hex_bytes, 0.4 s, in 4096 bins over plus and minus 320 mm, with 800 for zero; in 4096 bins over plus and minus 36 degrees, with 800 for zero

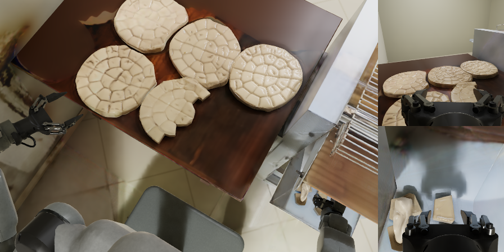R 568 1518 177, 23 86 45, 93 -6 -36, 58. L -341 982 385, 76 28 59, 61 -1 -79, 89. Camera 1217, 0 95 31, 100 0 0

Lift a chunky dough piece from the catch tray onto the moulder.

7FC7FE8987FE8027F85C4800800800800800800000
